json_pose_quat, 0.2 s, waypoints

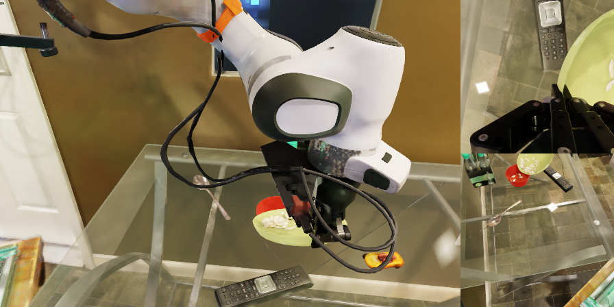R 628 -86 138, 0 6 -100, 24 97 6, 4. Camera 341 -380 543, 33 79 -52, 93 -38 1
{"arm": {"position": [0.628, -0.086, 0.138], "rotation": [0.004, -0.120, -0.992, -0.030], "gripper": 0.004}}

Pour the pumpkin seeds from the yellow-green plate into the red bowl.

{"arm": {"position": [0.633, -0.072, 0.163], "rotation": [0.011, -0.108, -0.993, 0.049], "gripper": 0.000}}
